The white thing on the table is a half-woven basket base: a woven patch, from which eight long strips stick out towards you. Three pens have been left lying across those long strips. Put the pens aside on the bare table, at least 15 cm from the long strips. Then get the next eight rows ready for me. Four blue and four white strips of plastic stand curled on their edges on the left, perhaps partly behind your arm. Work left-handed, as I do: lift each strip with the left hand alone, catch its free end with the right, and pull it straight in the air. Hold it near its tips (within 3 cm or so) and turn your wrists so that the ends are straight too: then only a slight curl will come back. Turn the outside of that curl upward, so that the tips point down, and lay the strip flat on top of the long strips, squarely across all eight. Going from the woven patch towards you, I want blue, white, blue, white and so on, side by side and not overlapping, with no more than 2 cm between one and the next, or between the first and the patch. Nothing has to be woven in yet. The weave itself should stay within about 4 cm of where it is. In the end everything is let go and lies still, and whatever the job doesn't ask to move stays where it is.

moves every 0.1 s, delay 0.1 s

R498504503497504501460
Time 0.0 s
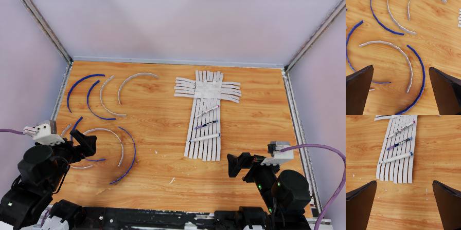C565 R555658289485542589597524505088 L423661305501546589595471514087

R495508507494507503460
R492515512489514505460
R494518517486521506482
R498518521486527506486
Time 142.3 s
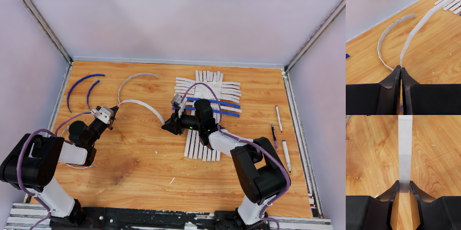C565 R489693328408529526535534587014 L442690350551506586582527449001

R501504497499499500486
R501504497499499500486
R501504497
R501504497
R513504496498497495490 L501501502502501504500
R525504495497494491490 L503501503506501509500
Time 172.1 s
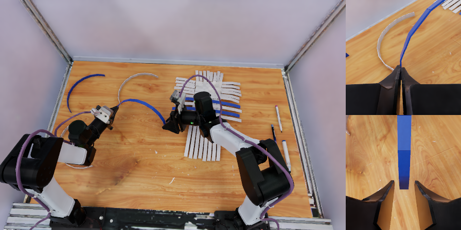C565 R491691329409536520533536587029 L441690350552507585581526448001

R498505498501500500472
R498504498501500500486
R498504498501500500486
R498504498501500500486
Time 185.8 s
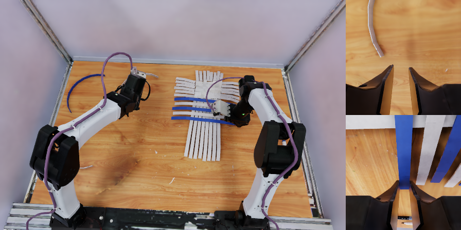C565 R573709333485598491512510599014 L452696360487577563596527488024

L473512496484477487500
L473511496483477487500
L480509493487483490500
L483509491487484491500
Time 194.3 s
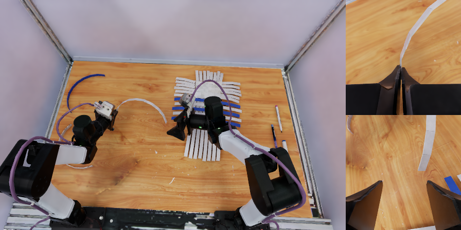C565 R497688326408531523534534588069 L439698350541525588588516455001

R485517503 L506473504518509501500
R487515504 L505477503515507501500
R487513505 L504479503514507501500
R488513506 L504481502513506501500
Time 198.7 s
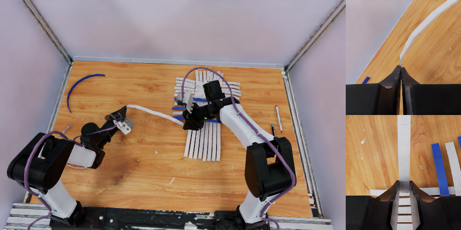C565 R512695327426567502525525594014 L453689348557507582556570455001

R575509481488492463490 L492506505510487528500
R578506481488493462490 L488507506509485529500
R581505480488493461490 L485508507509483529500
R570504479488496468490 L478506509507482522500
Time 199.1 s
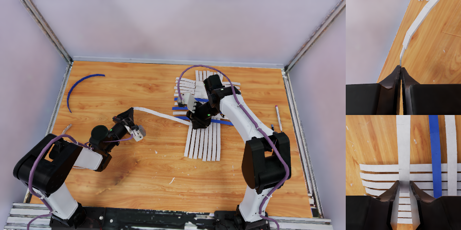C565 R524696327446584495521520596014 L461690345558511581534586463001

R574503478487496466490 L475504510507480522500
R579501479488495463490 L473504510507478524500
R574500479488497466490 L468504511506477520500
R580499478488496463490 L468504511506476523500
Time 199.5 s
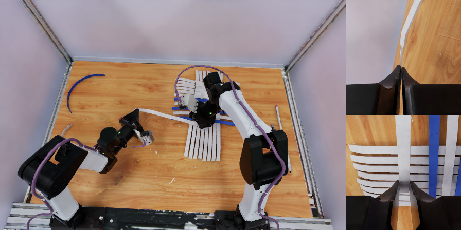C565 R530697328458590492519518597014 L466690344557514581520593469001

R572498477488498468490 L461505512504476517500
R579496479488496463490 L463504512505475521500
R573496478488498467490 L459504512504475516500
R569496477488499469490 L455504513503475513500
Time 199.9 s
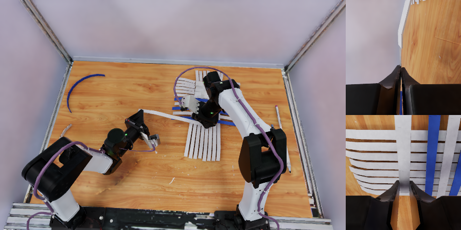C565 R535698328469595491518516597014 L471690343556517581507596475001

R575494477488497465490 L456504511504473517500
R573493478489498467490 L454504512504473515500
R572493478489498468490 L453504513503473513500
R575491479489497465490 L456504511504473516500
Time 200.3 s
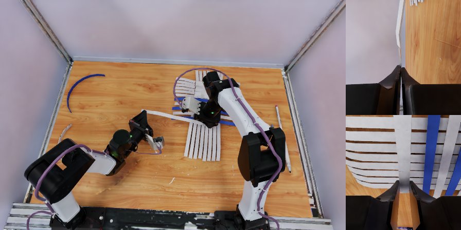C565 R539698328477597490517514598014 L474690342554519582498598479001

R572491480489498466490 L454505512503473514500
R571491479489498467490 L452505512503473513500
R575490481490497464490 L456506511503473517500
R572489481490497466490 L453507511503473515500
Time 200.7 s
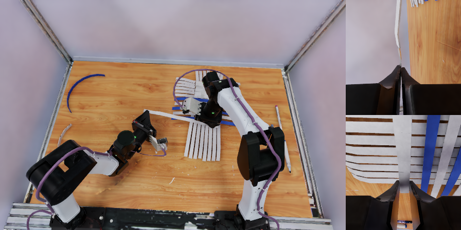C565 R541699328483598490516513598014 L476689341552520583491598482001

R571489480490498467490 L452507512502473513500
R575488482490497464490 L456507510503473517500
R572487482490497466490 L454509510502473516500
R571488481490498467490 L452508511502473514500
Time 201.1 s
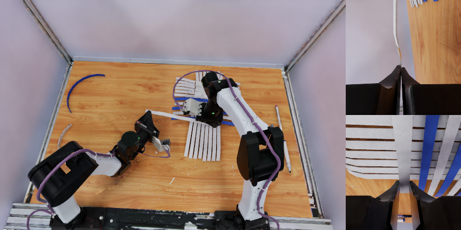C565 R544699329490599491515511598014 L479688341550521584484598485001

R575486483490497464490 L456509509503473518500
R572485483491498465490 L453510510502473516500
R571486482490498466490 L452510510502473514500
R574486481490499470490 L456513512501473511500
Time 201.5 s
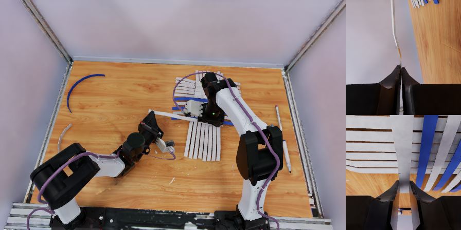C565 R548699329499600491513509599014 L482687340548521585477597489001

R571486480490500472490 L453514512500473510500
R570486480490500472490 L452514512501474509500
R575487479489501474490 L457514512500475508500
R573488478489501475490 L456513512500475508500
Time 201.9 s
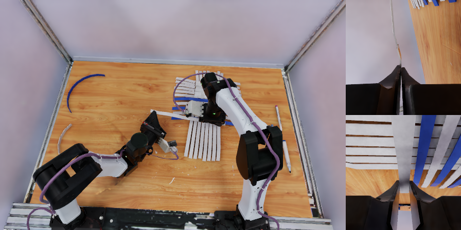C565 R549699330502600492512508599014 L484687340546522586474596489001

R572487478489502475490 L455513512501475508500
R568487478490501475490 L451513511501475507500
R573486479491501476490 L456514512500474507500
R573486479491501475490 L456513512501474507500
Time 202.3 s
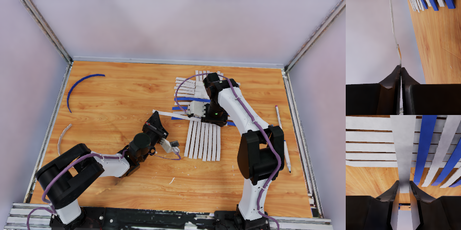C565 R551700330502600491512509599014 L486688340546523586474596489001

R572484479491502475490 L455511513501475507500
R567481480491501476490 L450512513501475507500
R572481480492501476490 L454513513500474507500
R572481480492501476490 L454513513501474507500
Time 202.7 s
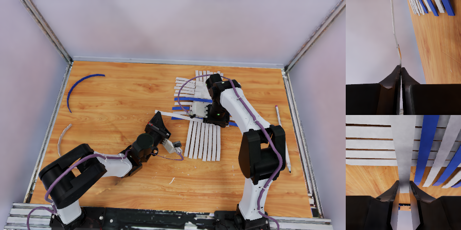C565 R554701329502600490512509599014 L488688340546523586473596489001

R571481480492502476490 L454513513501474507500
R567479480492502476490 L449513513501474506500
R572479480493502476490 L454512514501474506500
R571479480493502476490 L454511514501474506500
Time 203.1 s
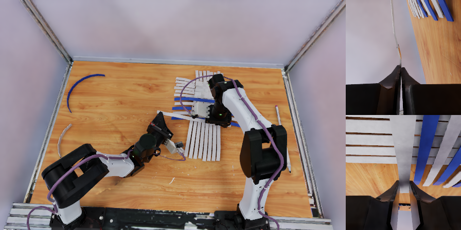C565 R556701329502599490512510599014 L490688339547523585473596489001

R571479480493502476490 L454511514501474506500
R567477480493502476490 L449512513500474506500
R572477480493502476490 L455513514501473506500
R572477480493502476490 L454513514501474506500
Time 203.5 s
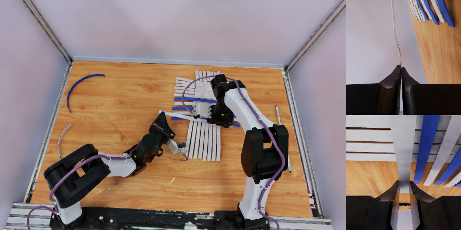C565 R557702329502599489512510599014 L492688339547523585472596490001

R571477480493502476490 L454512514501474506500
R566476480494502476490 L448513514500474506500
R561481482495502482490 L461515513500477502500
R559486484497502488490 L476517511500481498500
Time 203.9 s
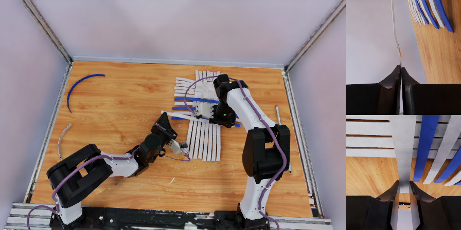C565 R560702329502599489511511599014 L495688339547523585472595490001

R558487485497502488490 L477517510500481498500
R552491487498502493490 L484519508500484495500
R542494490499501498490 L486518507500486493500
R536496492500502501490 L490518507500487491500
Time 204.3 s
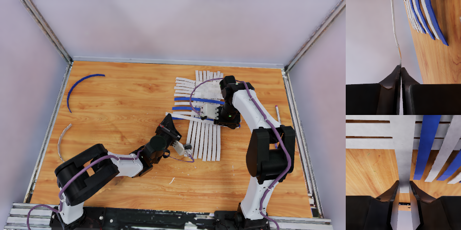C565 R565704328501599489511511599014 L500691338549523584475596489001

R533492491 L487516507500487493500
R527493493500501500490 L488515506500489492500
R522494494501501501490 L488516505500490492500
R520495493501501503490 L490517504500491491500
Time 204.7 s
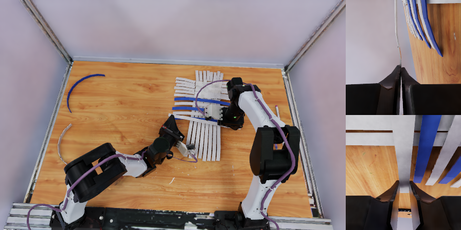C565 R567707328494599490511511599014 L502693338549520585481597488001

R518495493500502503490 L493518503499493492500
R517493493500501502490 L493515502499493493500
R515493494500501502490 L492514503500493493500
R514495492500501502490 L492515502500494493500
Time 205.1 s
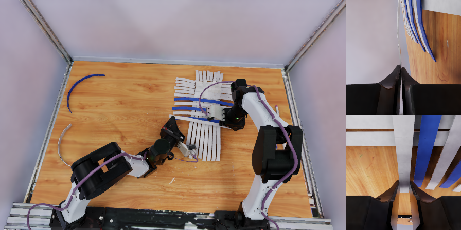C565 R568709329489599491511510599014 L503696338549518585487598486001

R513497492499502503490 L492518502499495493500
R512498491499502504490 L493519501499495493500
R512495492 L493515501499495494500
R512494491 L493513501499495495500
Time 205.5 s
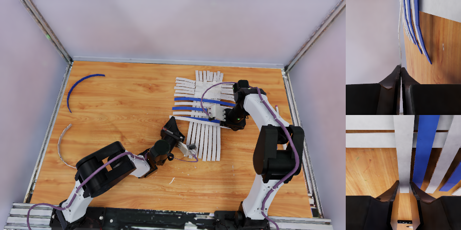C565 R568711329484598493510509599014 L503699338549516586492599486001

R512493491 L492511501499495496500
R512492490 L492510501500496497500
R512492490498501499490 L492510501500496498500
R513492489497501498490 L492511501499496498500
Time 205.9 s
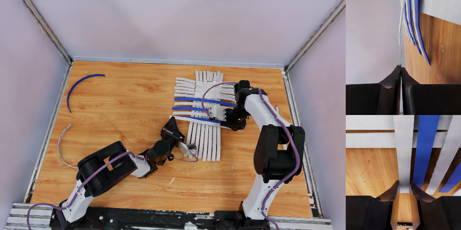C565 R568711329483598493510509599014 L503698339549515586494599486001

R512492491498501498490 L493511501499496499500
R511492492498501498490 L492508502499496500500
R509492493499501497490 L492503503500496500500
R507494495 L491501503500496501500
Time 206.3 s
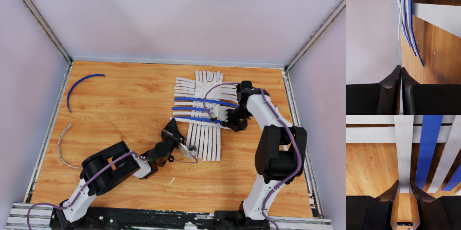C565 R569710328482598493511509599014 L504701338550515585495599485001

R506497496499501497490 L491501504500496501500
R506500497498501497490 L491502504500496501500
R505502497498500497490 L491502503500496501500
R505502497498500497490 L491502503500496501500
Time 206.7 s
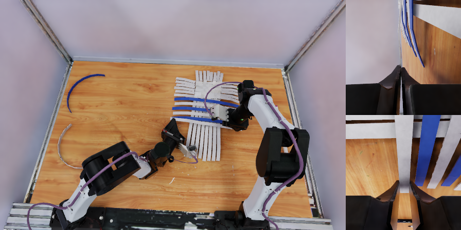C565 R570709328482598494511508599014 L504701338550515585496599485001

R505502497498500497490 L491502503500496501524
R505502497498500497490 L491502503500496501524
R505502497498500498490 L492502503500496501520
R493503501 L505502497499504501500
R484503504501498505490 L516503492499509501500
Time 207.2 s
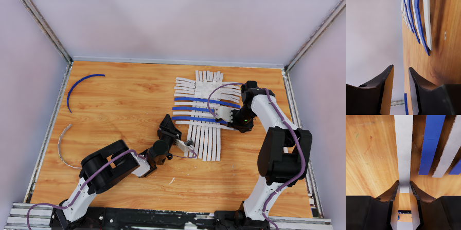C565 R576708326489599491514510599014 L497700341538514591497599486024

R484503504501498505490 L517503492499509500500
R485503504501499505490 L515503493499509500500
R486503504501499505490 L512504488496508500500
R490503504501500504490 L509504484492506500500
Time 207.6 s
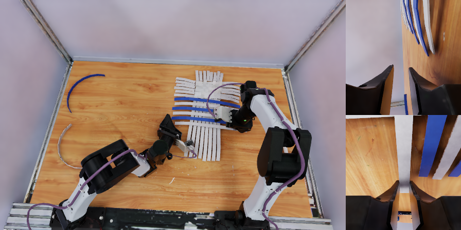C565 R574708326488599491513510599014 L498701341541514590497599486024

R495502503 L498501478487504500500
R499502503 L490494476484502500500
R500502502 L478478481483499497500
R501502501 L471469486483497494500
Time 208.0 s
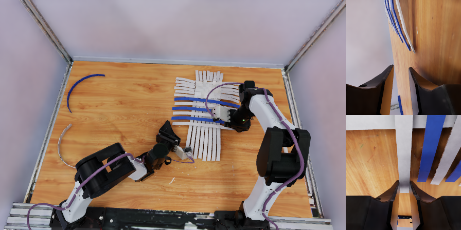C565 R572708327484598492512510599014 L496703334544527585493596473024

R501502501 L467474489484496495500
R501502500 L459488495483491494500
R501502500 L451501502483486492500
R501501499 L446510505483481491500
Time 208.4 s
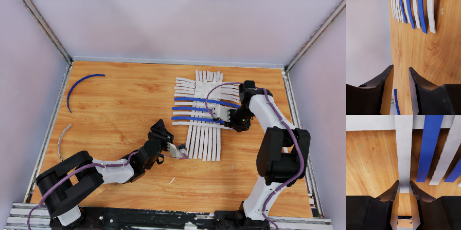C565 R572709327484599493512509599014 L489694332543533584502593463024

R501501500 L445510505484479489500
L447504506486477487500
L448499506487477485500
L446498507487475485500
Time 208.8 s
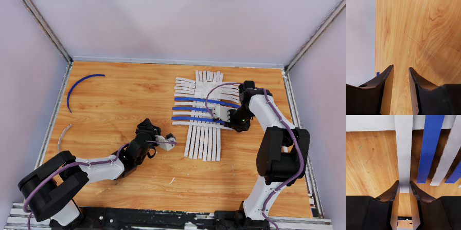C565 R572709327484598492512510599014 L473697335530543585521584451024

L444499506487475485500
L444501504487475485500
L446501504487475485500
L449500504487476485500
